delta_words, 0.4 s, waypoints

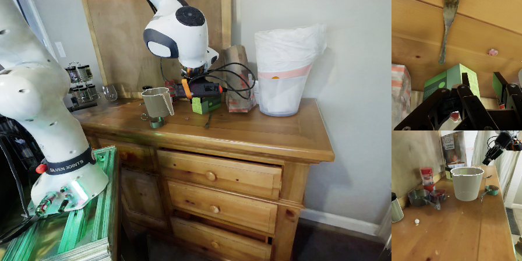R -22 236 733, -4 80 60, -100 -5 -1, 35. Camera 347, -4 45 89, 100 10 0

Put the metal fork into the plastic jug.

R right 34 down 10 near 21 tipnear 9 cw 13 tipright 2 close 1
